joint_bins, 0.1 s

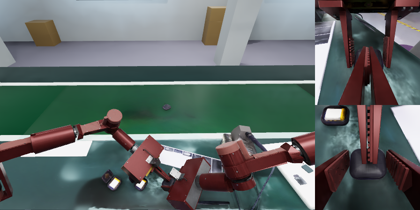R joints 37 77 -33 -105 47 29 64, 520 -38 16, 34 55 -76, 85 -52 0, 49. L joints -12 77 3 -64 -144 65 93, 527 -30 31, -46 -76 -46, -85 52 -1, 0. Base. Camera 255 -1 612, 78 1 -63, 1 -100 0

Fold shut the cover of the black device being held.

128 128 128 128 128 128 128 16 128 128 128 128 128 128 128 0 128 128 128
